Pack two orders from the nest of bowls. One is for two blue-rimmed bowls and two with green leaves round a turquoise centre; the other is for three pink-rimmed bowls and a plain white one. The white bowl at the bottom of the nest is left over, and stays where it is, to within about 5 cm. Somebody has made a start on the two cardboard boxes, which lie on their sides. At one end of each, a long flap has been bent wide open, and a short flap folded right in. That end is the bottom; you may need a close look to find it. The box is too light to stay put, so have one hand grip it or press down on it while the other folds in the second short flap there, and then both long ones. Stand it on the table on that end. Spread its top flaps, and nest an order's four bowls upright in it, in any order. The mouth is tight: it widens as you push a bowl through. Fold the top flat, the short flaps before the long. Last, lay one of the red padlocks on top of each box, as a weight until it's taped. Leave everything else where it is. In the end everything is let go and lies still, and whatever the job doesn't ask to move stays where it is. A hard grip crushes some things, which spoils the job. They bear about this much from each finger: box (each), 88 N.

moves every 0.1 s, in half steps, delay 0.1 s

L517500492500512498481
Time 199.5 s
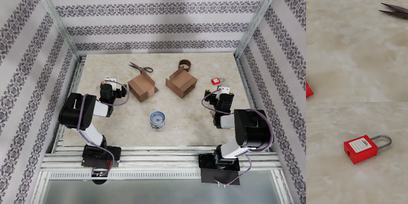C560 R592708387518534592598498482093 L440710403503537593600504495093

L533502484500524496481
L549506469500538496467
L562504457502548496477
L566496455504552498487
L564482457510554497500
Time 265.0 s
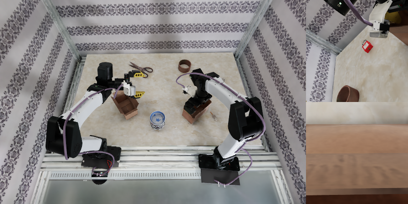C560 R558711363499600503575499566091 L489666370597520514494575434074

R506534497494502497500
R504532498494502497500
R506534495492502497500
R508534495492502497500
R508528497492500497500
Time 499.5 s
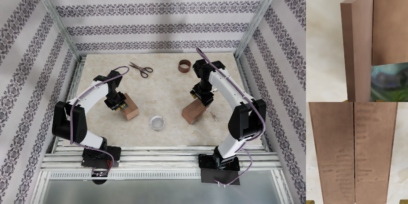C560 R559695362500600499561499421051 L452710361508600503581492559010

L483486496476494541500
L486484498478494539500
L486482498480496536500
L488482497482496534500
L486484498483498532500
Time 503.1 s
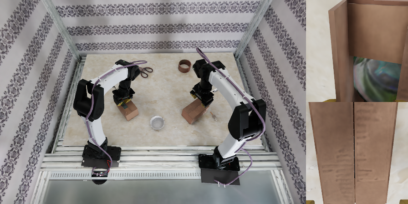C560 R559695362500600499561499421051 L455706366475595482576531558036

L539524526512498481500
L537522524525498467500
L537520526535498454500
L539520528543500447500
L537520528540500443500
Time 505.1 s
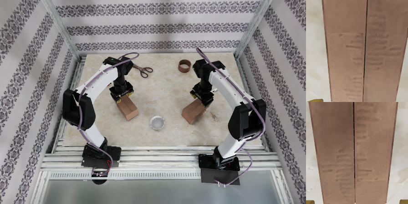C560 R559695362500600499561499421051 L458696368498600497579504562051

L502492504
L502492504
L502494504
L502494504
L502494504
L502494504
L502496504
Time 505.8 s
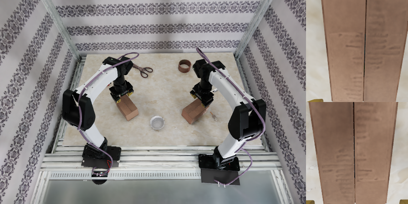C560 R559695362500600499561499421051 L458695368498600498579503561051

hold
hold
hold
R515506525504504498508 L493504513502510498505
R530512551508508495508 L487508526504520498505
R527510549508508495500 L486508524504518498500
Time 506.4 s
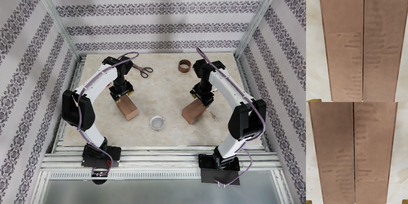C560 R560695362500600499560499420056 L458695368498600498581503559055

R536516569510508495509 L483512532502522498507
R541518578511506493509 L480514538502528498507
R554522593513510491505 L475518545500534500500
R544518576511506489500 L482524538498528500500
R546518574511506489500 L482532536496530500500
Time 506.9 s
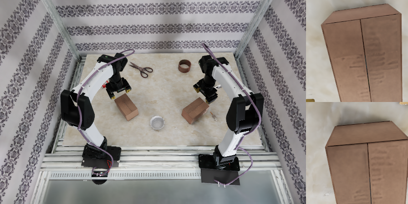C560 R566698372500600501554500416067 L454694373499600501588500547063

R549518577513506489500 L480534538496534500500
R560522590513510487500 L473532545498536500500
R567526595512512485500 L471532549498538500505
R567528595510510485500 L471534549498540500505
R566526591510510485500 L471534549496542500500
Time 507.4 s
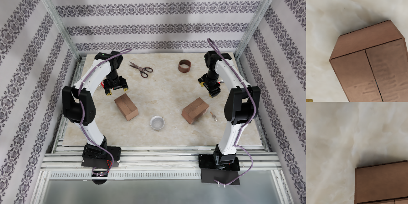C560 R575702385504600504547502412067 L448696379499600501595500530066

R568526589510510485500 L471536549496542500500
R570528589508512485500 L469536550496544500500
R567528585508512485500 L469536548496542500500
R567530585506512485500 L469536548498542500500
R567532579504512485500 L469536548498542500500
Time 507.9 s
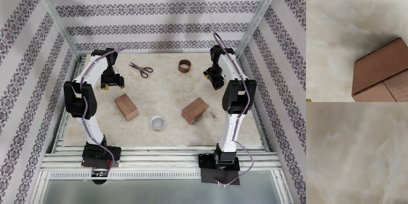C560 R585706401508599508540504408067 L442699386499600500600501506067

R566532575504512485500 L469536546496542502500
R564532568502514486500 L463540552496548502500
R561532566503514488500 L458544557496552500500
R547526543501510490500 L452546557494556501500
R532522515497508490500 L450548560494558501500
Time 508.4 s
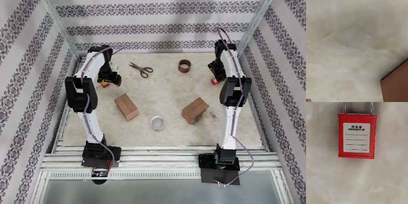C560 R594710418512598515534510406067 L436701395499600501598501480067

R521518494493506493500 L450548558494562501500
R517516494493504493500 L451548553492562501500
R518514496495504492500 L451550550490562501500
R518514498495504492500 L452550543488560501500
R516514500497504492500 L466546522486546501500
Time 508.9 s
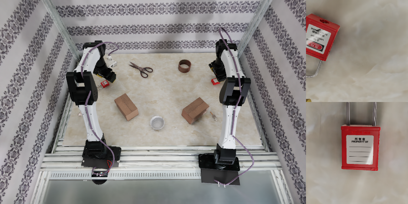C560 R596711418514598514533509406067 L427704408499600504585503448067

R512512501497504494500 L469546513486540500500
R508506499 L471544509486536500500
R504502502 L469544515486534500500
L473548511484528500500
L478548504484524500500
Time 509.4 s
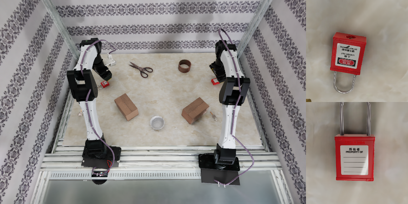C560 R598713418517598512532506405067 L421705415499600505570504429067

L484548500486520500500
L484544500486516500500
L484544502488514499500
L482546504488512499500
L484548500486510500500
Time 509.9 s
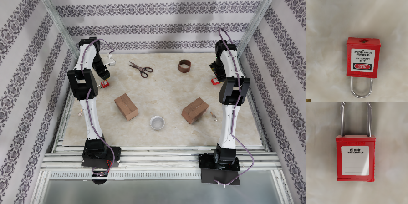C560 R598712418517598512531506405067 L419706418499600505562505421067

L488546497486506500500
L491544493486504500500
L493544489486500500500
L493542489486500500500
L493542489486500500500
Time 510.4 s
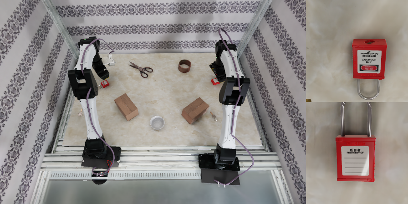C560 R598712418517598512531506405067 L418707419499600505559505419067

L491542489486500500500
L493538489488498499500
L493524493492498499500
L497510494
L500502496
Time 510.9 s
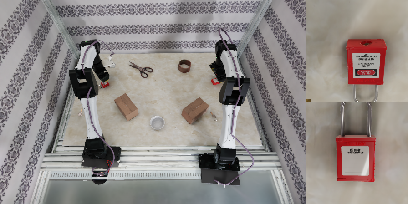C560 R598712418517598512531506405067 L417712418500600500559500419067

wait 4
R505518506 L499520510504500502500
R511536511498500502500 L498540522510500501500
R515556512494500503500 L496558523510500501500
R520562514494500503500 L497558526512500501500
R515552512496498502500 L497546528514500502500
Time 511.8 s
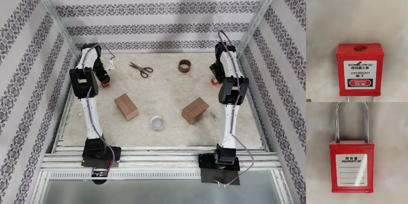C560 R599718418517598508530503405067 L417719416500600497559498419067

R511536513498496502500 L497540528514498502500
R506516515 L497526526512498503500
R502514516504494502500 L498520520510498501500
R501514512 L498520514506498501500
R499518512500496502500 L499524508
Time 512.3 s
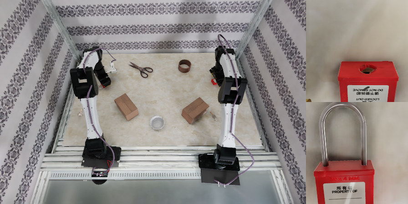C560 R601725418517598505529500404067 L417725418500600500559500419067

R499524512 L501524506502498500500
R501524508 L500524504
R500520500496496502500 L500524504502498500500
R500514502 L500522504
R500512502 L499516508
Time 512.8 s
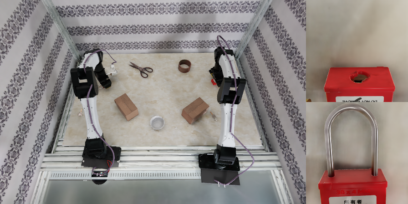C560 R601728420517598505529500404067 L417728416500600498559498419067

R500508498 L499512510
L499508512
L499508512
L499508512
L499508510
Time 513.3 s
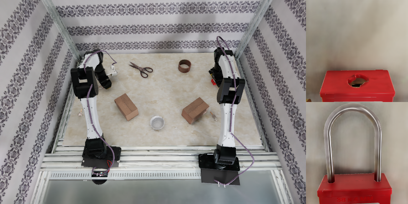C560 R601729420517599504529499404067 L417729416500600498559498419067

L499506510
L499504508
L501500506
hold
hold
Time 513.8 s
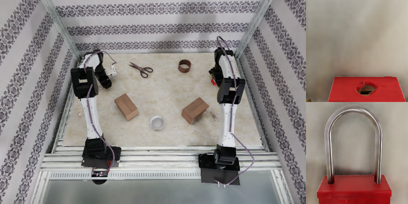C560 R601729420516599504531499405067 L417729417500600500559500419067

hold
hold
R500502498500500500460 L500502500498500500460
R502502498500500500460 L502502502498500500460
R502498500500500500477 L502500502498500500478
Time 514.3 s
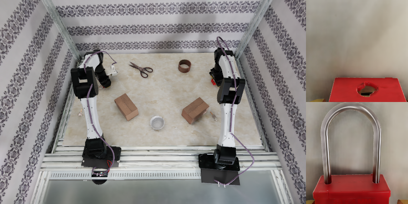C560 R601730420515599503531498405043 L417730417500600500559500420043

R502496500500500500488 L502500502498500500488
R502496500500500500488 L502500502498500500488
R502496500500500500488 L502500502500500500488
R502470502506500499490 L503474490494502501490
R502444504512500499490 L504450477490502499490
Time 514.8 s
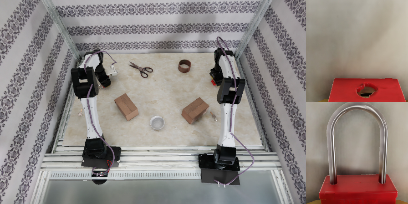C560 R601730420515599503531498405038 L417730417500600499560500420039

R477414490514496499490 L519414472492502499490
R452382481518492498490 L535384466
R433376479520490498490 L548384463498500500490
R420382484522488498490 L560380463504502502490
R414406483518488498490 L567378465510502501490
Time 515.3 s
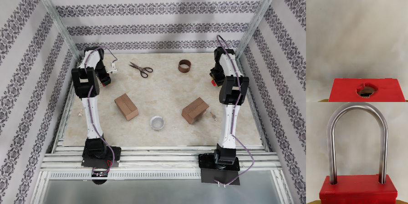C560 R597720413515599503534498406038 L421722415500600493560495420039

R438440488514492499490 L547394473512500501490
R448452479512496499490 L544410463510498501490
R448448469512496499490 L549428450508498501490
R439436460514496500490 L558432439506498499490
R450432479518498500490 L548434457510500501490
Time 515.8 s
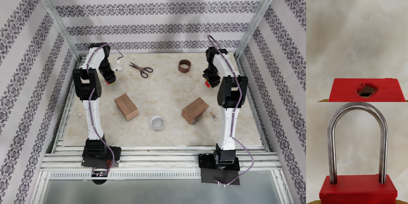C560 R585715405515599502542496410038 L431712410499600495559497420039

R447434477518496500490 L550436458514500499490
R448444467516496500490 L549444450514498499490
R444450446510496501490 L556450440512498499490
R452452463512498501490 L546448463516498498490
R456450464514498500490 L546450461518500498490
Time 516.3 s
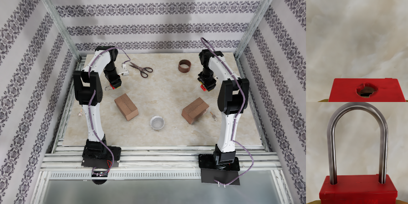C560 R575709395515599504548496413038 L441708399499600493559496419039

R459454454514498500490 L541456453516498498490
R453458437510496501490 L545460435514498499490
R461458456512496501490 L538458456516498496490
R463460458514496502490 L537460454518498496490
R466468447512496503490 L535464448516498496490
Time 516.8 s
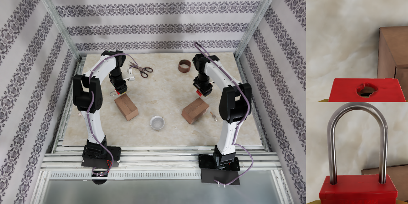C560 R567706384515599504554496416038 L450707389498600494558497419039

R462470430510496501490 L537468430514498497490
R465468453512496503490 L531466450514500497490
R467472455515496504490 L529468451515498494490
R475482450515498504490 L527474449515498494490
R475488440512496503490 L526480439513498495490
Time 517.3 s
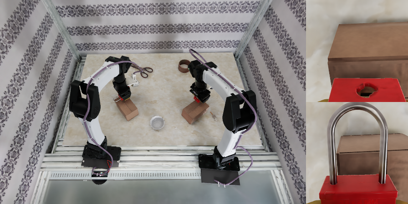C560 R562704371514599505559496420038 L456706377498600495558498419039

R474482463515498504490 L524474457515500494490
R479496488517502504490 L516488482517498494490
R486510503517504504490 L508502497517496494490
R488520503515504504490 L506512499515498494490
R487506509515504504490 L506500503515500492490
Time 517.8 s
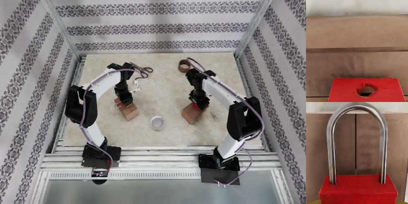C560 R560707363514599506562496422038 L458708370497600496559498419039

R487498511515504504490 L509494505515502492490
R487496511513504505490 L506496503512502495490
R490500503510504503490 L504500500510502495490
R492502501508504501490 L504504496508502497490
R494506499506504501490 L501510494508502497490
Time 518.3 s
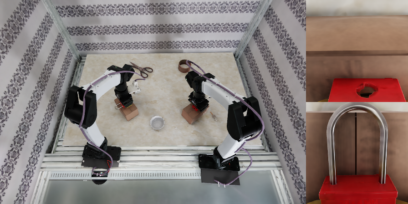C560 R560710363514599507562497421038 L458710369498600497560499420039

R496512496 L501514492
R495512494 L501514492504502498490
R495512494 L501514492
R495512494 L501514492
R495512494 L501514492
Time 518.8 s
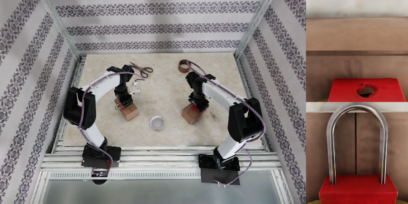C560 R560710363513599509561499421038 L458710369499600499560500420039

R495512494 L499514492
R495512494 L499514492
R495512494 L499514492
R495512494 L499514492
R495512494 L499514492
R496504496500502498514 L499506494502502500514
R498498496500502498507 L502498498502502500507
R498498496500502498533 L502496498502502500533
R494498501502502500526 L502494500502502498526
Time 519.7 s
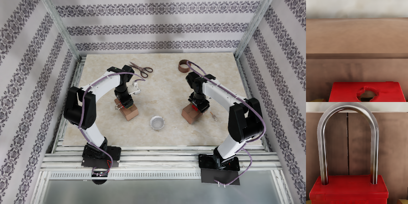C560 R561710362514599508561497421053 L458710369498600499560500420053

R490500505504502502516 L502494498502502498515
R489502509504502504500 L502494498
R489502507504502504500 L502494498
R489502509504502504500 L502494498
R489502509504502504500 L502494498
R489502507504502504500 L502494498
R493460493498502500500 L497452486496500500500
R496420480494502499500 L491410475492500503500
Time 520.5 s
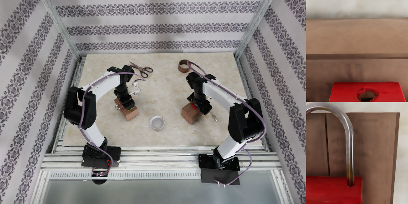C560 R561710361515599507561496421073 L458710369498600498560500420073

R494400483 L494392481496500502500
R494400485498502498500 L497398486502500500500
R510414479498504498500 L482412484504500500500
R524420479498504500500 L472416487506502497500
R552436482 L445434494508502499500
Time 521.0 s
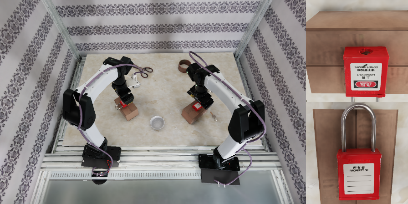C560 R560695363514599508562498421073 L459695370499600500560501420073

R577450484502502502500 L419450499508502499500
R589462482504500502500 L411468499506502499500
R586468479504496500500 L413476499506506501500
R576478476500492500500 L423482494504510502500
R564484477500490500500 L433486491502510502500
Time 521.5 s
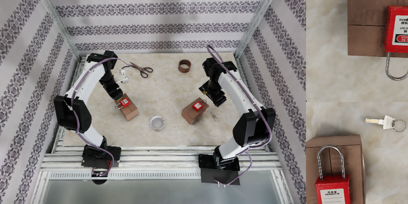C560 R574689362513599509557500418073 L444688373500600505562504422073

R554486478500490500500 L442490488502510502500
R536486482500490500500 L460492486500510502500
R529484485502492500500 L468490485500508502500
R525484485502492500500 L472490487502506502500
R525484485 L472490487
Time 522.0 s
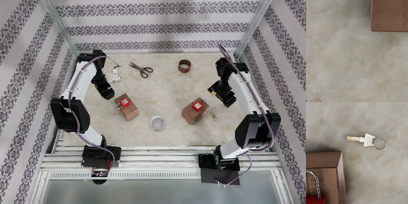C560 R584688361513599508559499419073 L435688373500600506561505421073

R523484486 L474488487
R519486486 L477490488
R519486486 L479490488
R519486486 L479490488
R515486486 L483490488
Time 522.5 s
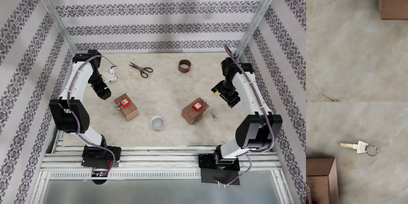C560 R588688360512599508560499420073 L431688373499600506560505420073

R509486487 L489490489
R503486488 L493490489
R501488490 L495490488
R501488490 L495490488
R501488490 L495490488
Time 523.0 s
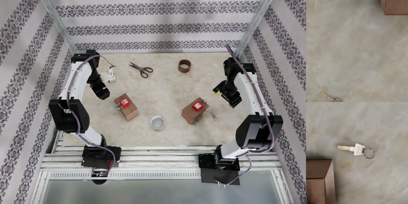C560 R589688360512599508561499421073 L430688373499600506560505420073

R501488490 L495490488
R501492492 L497494490
R501498494 L499498494
R500502496
hold
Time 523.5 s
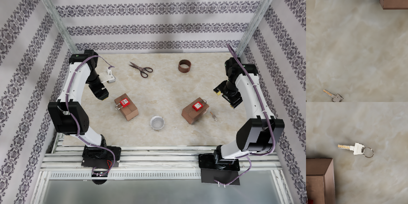C560 R589686359512599510561501421073 L429686372499600507559506420073

hold
hold
hold
hold
hold
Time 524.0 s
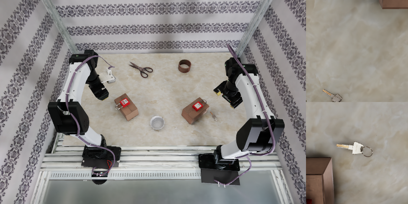C560 R589686359512599510561500421073 L429686372499600507559506420073

hold
hold
hold
hold
hold
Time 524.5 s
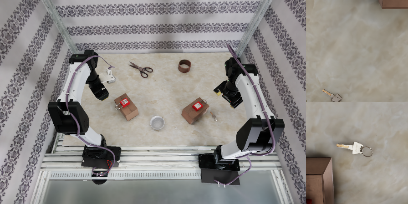C560 R589686359512599510561500421073 L429686372499600507559506420073

hold
hold
hold
hold
hold
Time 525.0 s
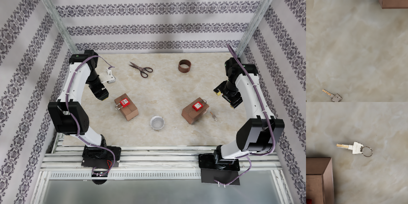C560 R589686359512599510561500421073 L429686372499600507559506420073

done
